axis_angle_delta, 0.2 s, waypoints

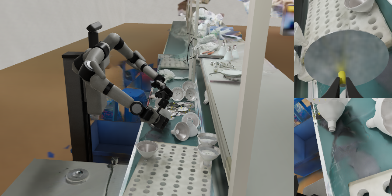R 387 -284 225, 8 90 -42, 86 -28 -43, 89. L 413 -42 221, 4 -92 -40, -82 20 -54, 6. Camera 482 -1755 879, -9 93 -34, 100 10 0

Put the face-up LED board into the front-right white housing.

right position: -0.5 1.8 0.8; rotation: 0.99 -0.07 -0.10 5.2; gripper: 9.0
left position: -0.6 -3.5 0.5; rotation: -1.00 -0.07 -0.07 7.3; gripper: 0.0
